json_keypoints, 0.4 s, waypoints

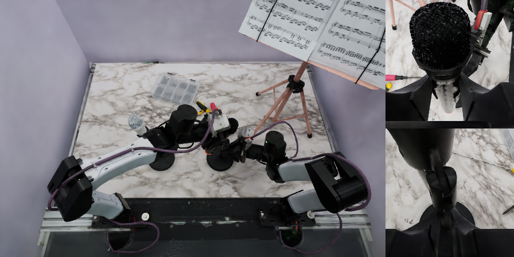R 232 -82 95, 31 94 -15, 95 -32 1, 16. L 226 -63 231, 27 -91 -32, -96 -24 -12, 36. Camera -169 47 963, 50 -1 -87, -1 -100 0
{"right": {"points": [194.3, -194.4, 113.8, 214.9, -76.3, 95.1, 248.9, -87.6, 95.4]}, "left": {"points": [193.1, 46.0, 268.8, 198.4, -70.0, 227.3, 252.8, -56.1, 234.0]}}

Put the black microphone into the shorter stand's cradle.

{"right": {"points": [193.5, -195.7, 110.3, 222.2, -80.6, 89.5, 241.1, -87.1, 89.5]}, "left": {"points": [191.4, 50.5, 265.2, 213.0, -60.0, 222.6, 232.3, -55.3, 224.8]}}
